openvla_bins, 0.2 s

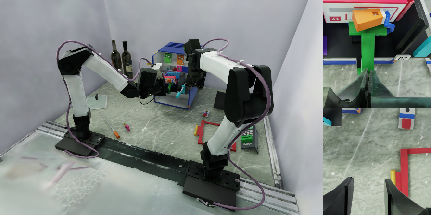R 158 -93 831, 22 16 96, 94 22 -25, 27. L 31 -97 934, 55 -32 77, 83 6 -56, 0. Camera 627, 0 -82 -58

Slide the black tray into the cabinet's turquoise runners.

128 128 128 128 128 128 76 130 126 132 128 128 128 0
